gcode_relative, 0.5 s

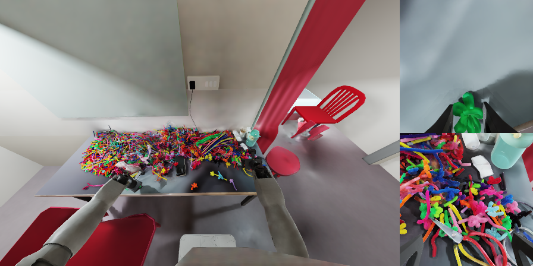R 586 -297 154, 77 -9 -63, 0 -99 14, 89. L 441 519 19, 17 -7 -98, -44 -90 -1, 29. Base. Camera 157 61 899, 69 1 -73, 0 -100 -1

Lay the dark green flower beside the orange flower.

T2 G91 G1 X-3.2 Y-2.7 Z6.3 A-0.2 B0.6 C-0.5 S24.3
